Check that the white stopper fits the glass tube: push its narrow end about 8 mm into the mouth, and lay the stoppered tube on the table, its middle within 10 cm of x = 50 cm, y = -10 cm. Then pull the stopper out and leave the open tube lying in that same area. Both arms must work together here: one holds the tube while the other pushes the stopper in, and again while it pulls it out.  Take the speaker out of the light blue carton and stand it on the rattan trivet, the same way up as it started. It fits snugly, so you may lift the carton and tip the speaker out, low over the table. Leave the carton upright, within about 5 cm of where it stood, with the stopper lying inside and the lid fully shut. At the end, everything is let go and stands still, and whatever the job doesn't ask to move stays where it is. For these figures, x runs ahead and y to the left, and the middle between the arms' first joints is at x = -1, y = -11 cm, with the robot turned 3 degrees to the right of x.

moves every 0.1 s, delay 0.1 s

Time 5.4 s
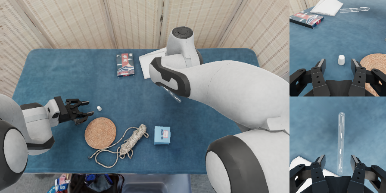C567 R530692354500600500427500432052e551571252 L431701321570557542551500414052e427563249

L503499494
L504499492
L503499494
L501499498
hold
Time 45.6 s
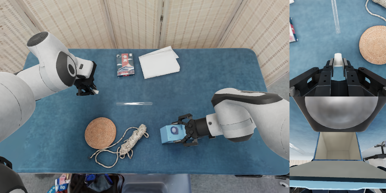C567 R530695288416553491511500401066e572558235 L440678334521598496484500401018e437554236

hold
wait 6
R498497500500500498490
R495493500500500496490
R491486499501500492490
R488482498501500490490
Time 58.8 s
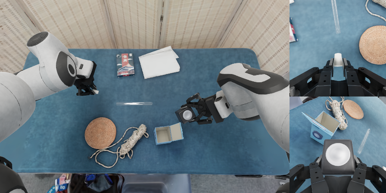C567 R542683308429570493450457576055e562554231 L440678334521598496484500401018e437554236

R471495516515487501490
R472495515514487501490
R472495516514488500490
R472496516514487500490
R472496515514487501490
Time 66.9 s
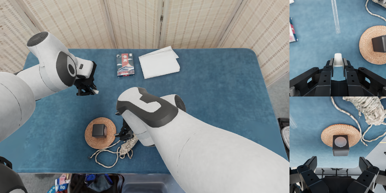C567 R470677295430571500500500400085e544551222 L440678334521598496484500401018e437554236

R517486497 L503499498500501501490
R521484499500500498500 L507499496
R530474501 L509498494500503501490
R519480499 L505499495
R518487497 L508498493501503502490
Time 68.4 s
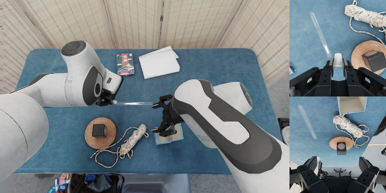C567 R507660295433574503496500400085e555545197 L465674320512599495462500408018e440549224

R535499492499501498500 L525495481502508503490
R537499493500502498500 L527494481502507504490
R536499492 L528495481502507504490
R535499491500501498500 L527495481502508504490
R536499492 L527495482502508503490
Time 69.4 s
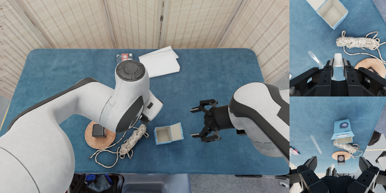C567 R544658290437578506491500400085e559545189 L494669301501600499438499422018e442547213

R536498493 L527501482
R536499492500501498500 L528502482
R535498493 L529503482
R535499493499501498500 L528505483
R535499493 L527506485
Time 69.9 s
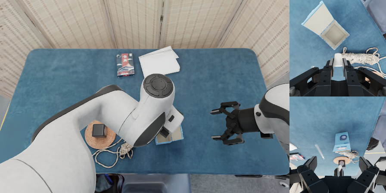C567 R562657288439579508489501401085e561545188 L509670292500600499437499422018e445547213

R535499493499501498500 L520507489
R535499493 L514507493
R535499493499501498500 L505505499
R531499494 L501502501
R521499496
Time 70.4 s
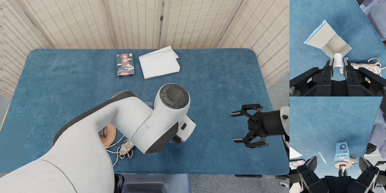C567 R582656286442581509486501401085e564545191 L517673287500600499437499422018e448548214

R516500496499500499500
R516501496
R516500496
R513500497500501500500
R510500498
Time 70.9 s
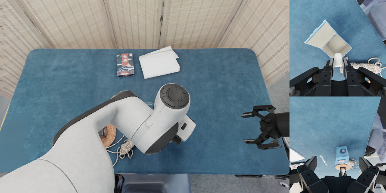C567 R589656285442581509485501401085e565545193 L517673287500600499437499422018e448548214

R506500498
R506500498
R506500497
R509500497
R508500497499500499500
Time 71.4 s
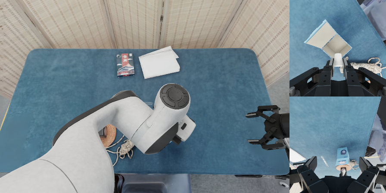C567 R592656284442581510485501401085e566545194 L517673287500600499437500422018e448548214

R505501498
R502501498
hold
hold
hold
hold
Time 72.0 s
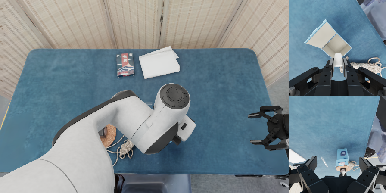C567 R594656284443582509485501401085e566545195 L517673287500600499437500422018e448548214

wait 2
L501505499
L503510498
L506521497500499500490
L508528497
L508531497501499501490
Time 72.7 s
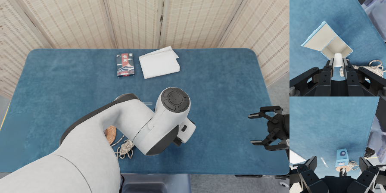C567 R594656284443582509485500401085e566545195 L518678287500600499438499422018e450549217

L507529497
L504524499
L502522500500499499490
L500521501
L500521500
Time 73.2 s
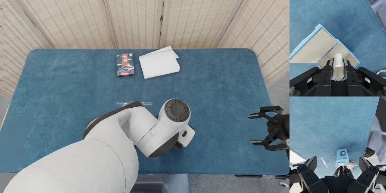C567 R594656284443582509485500401085e566545195 L521692286500600500439500421018e457553224

L500516501
L500511502
L500504502500500501514
L501501501500500501507
L501500500500500500507
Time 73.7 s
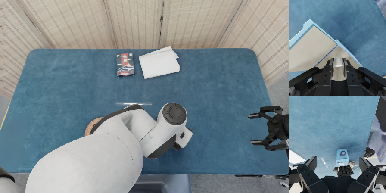C567 R594656284443582509485500401085e566545195 L520698286500600500439500421021e460555228

hold
hold
hold
hold
hold
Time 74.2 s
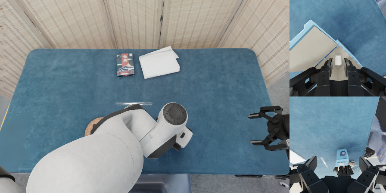C567 R594656284443582509485500401085e566545195 L521698286500600500439500421025e460555228

hold
hold
L500490500
L500481500
L502465500498502501500
L503457499496504502500
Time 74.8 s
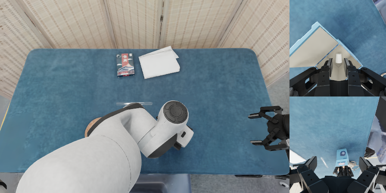C567 R594656284443582509485500401085e566545195 L521693286500600500439500421025e458554226

L508457500493508505509
L510462501490511506509
L514472501488512507507
L514478503488513507500
L514489503488513507500
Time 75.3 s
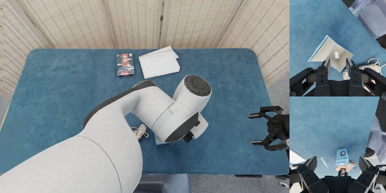C567 R594656284443582509485500401085e566545195 L525674286490598486426483435034e457552223

L516496503488513507500
L517501504488513507500
L517501504489513507500
L516499504489513507500
L514499504490512507500
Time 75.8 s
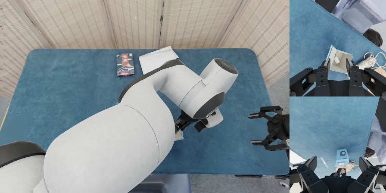C567 R594656284443582509485500401085e566545195 L534672286474591469416463461034e467562235

L510500504494507505500
L508500504495506504500
L505499502495506503500
L507499503495506504500
L507501504496506503500
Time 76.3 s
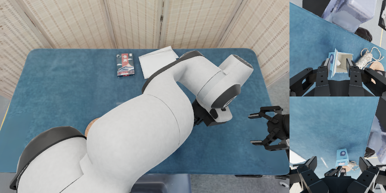C567 R594656284443582509485500401085e566545195 L539672287463585462414453478034e475573243

L504499503497504503500
L504499503497503502500
L504499503496505503500
L503500503498503502500
L502500502
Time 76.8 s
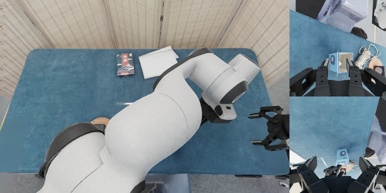C567 R594656284443582509485500401085e566545195 L541673288457580459415449489034e480580246

L498499502
L498499501
hold
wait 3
L496504502500500500492
L494508503501500500492
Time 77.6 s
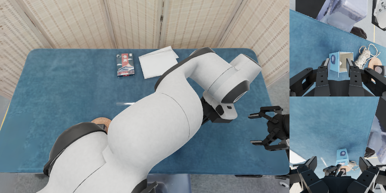C567 R594656284443582509485500401085e566545195 L541673288457580459415449489032e480581246

L490514502500500499495
L488516500
L491512498
L495508498
L499502498501500500473
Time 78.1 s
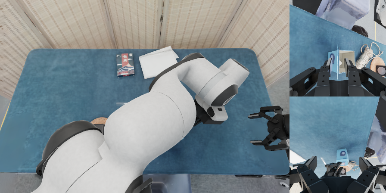C567 R594656284443582509485500401085e566545195 L537679288457581459415449489027e479580247

L499500499501500500473
L500499500500500500477
L500499501500500500485
L500500501500500500494
hold
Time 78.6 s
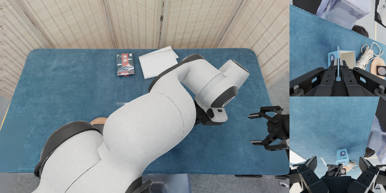C567 R594656284443582509485500401085e566545195 L537679288458581460415449488003e478579247

hold
hold
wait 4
L499499499500500497497
L497498499500500493497
L492497498501500487497
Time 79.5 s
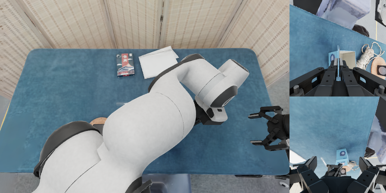C567 R594656284443582509485500401085e566545195 L537679288459582460413452488003e477577246

L488496498502500482497
L487497497502500480497
L487498496502500480497
L488500495502500481497
L488500495502500481497
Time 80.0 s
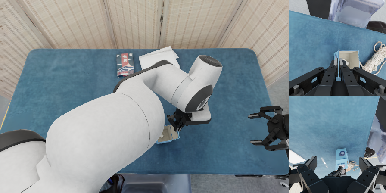C567 R594656284443582509485500401085e566545195 L532677288491593464402485487003e462562238

L488500495502501480497
L488501496502501480497
L488502496502500480497
L489502496502500480497
L489503496502500480497
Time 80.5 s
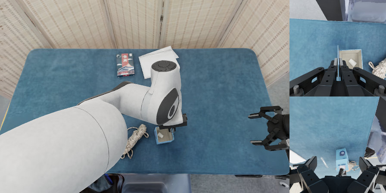C567 R594656284443582509485500401085e566545195 L527677287521592468402518489003e452554230

L489504496502501481497
L490504496502501481497
L490505496501500480497
L491506496501500480497
L491506497502501481497
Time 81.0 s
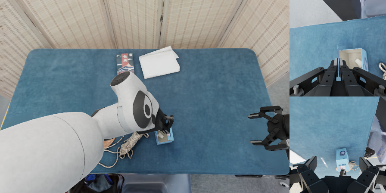C567 R594656284443582509485500401085e566545195 L522679287551581471415551491003e447551227

L493505498502501486497
L496504498501500490497
L497502497500500496537
L497501496500500500537
L493503493500500503534
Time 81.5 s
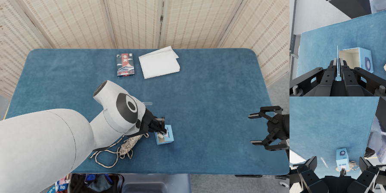C567 R594656284443582509485500401085e566545195 L519681286566570472426567493010e445552229

L490505490500500506526
L486509489499500511518
L486510492499500514510
L488510496499500517500
L488511497498499518500
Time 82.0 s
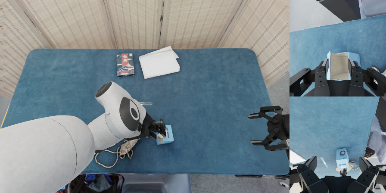C567 R594656284443582509485500401085e566545195 L515685283554579471416554491040e445551227

L491510499498499518500
L494510500499500517500
L496511501499500514500
L498510500499500512500
L497507500499500507500
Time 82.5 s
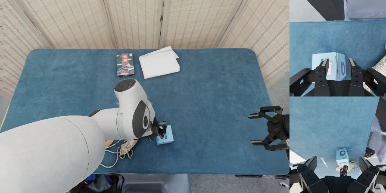C567 R594656284443582509485500401085e566545195 L512690282529590468404527489040e448552228

L498504500500500504500
L499493500
L498485500
L496471504500500502518
L493463508500500503518
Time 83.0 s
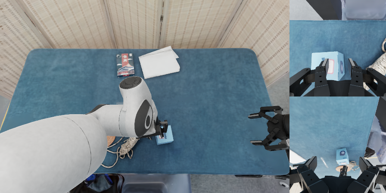C567 R594656284443582509485500401085e566545195 L511685283526591469404524489043e448551227

L490461516499500504530
L487463520499500505522
L486467522499500506525
L488466521499500506517
L492474514499500504509
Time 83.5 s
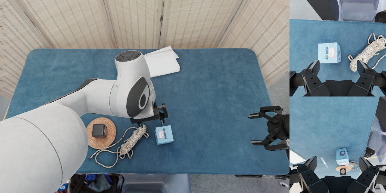C567 R594656284443582509485500401085e566545195 L506668292520593468402517488080e445549222

L493482510500500503500
L495495503
L497498500
L499500498
L499500498
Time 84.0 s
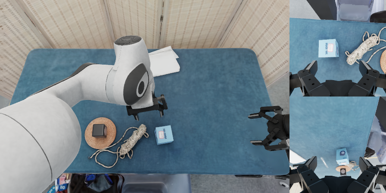C567 R594656284443582509485500401085e566545195 L504662296517593467402514488085e444549222

L499500499
L499500499
hold
hold
hold
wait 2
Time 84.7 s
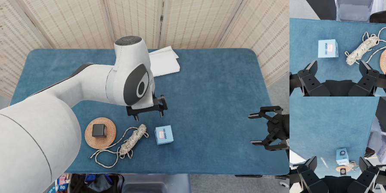C567 R594656284443582509485500401085e566545195 L504662296517593467402514488085e444549221

hold
hold
hold
hold
hold
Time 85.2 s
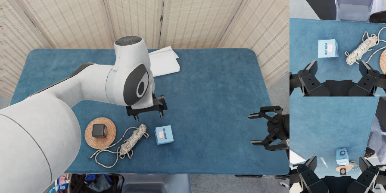C567 R594656284443582509485500401085e566545195 L504662296517593467402514488085e444549221

hold
hold
hold
hold
hold
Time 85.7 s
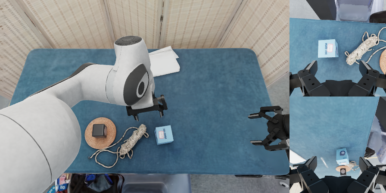C567 R594656284443582509485500401085e566545195 L504662296517593467402514488085e444549221

done
